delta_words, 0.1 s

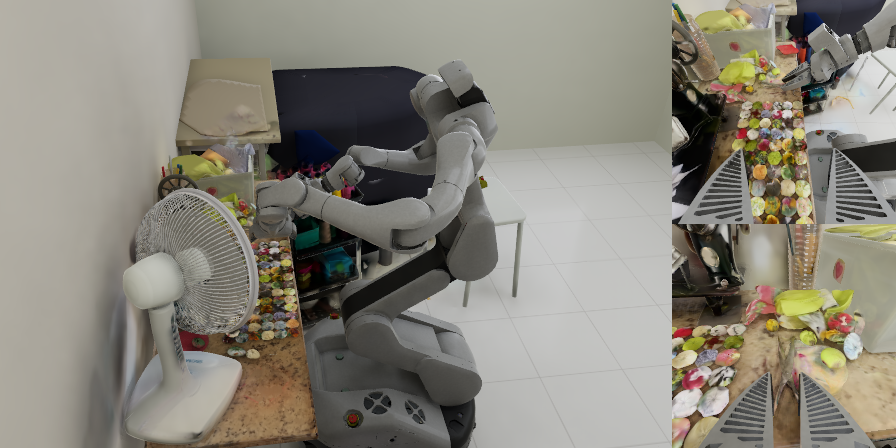R -223 1216 1771, -79 61 -4, -5 0 100, 34. L -179 1045 1461, -8 77 64, 99 0 13, 109. Base. Camera 1238, 0 56 83, 100 0 0

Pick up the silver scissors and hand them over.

R left 1 tipaway 0 L right 0 tipaway 0 open 1 B500500500
